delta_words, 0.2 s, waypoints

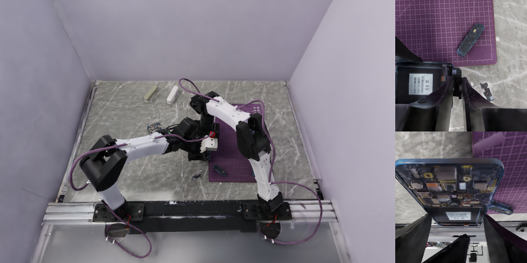R 52 889 466, -3 98 -18, 99 0 -12, 71. L 55 863 395, 79 61 -8, -8 -2 -100, 14. Camera 954, 2 85 52, 100 -3 0

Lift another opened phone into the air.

R down 3 tipnear 1 close 41 L right 1 away 6 tipaway 1 close 14
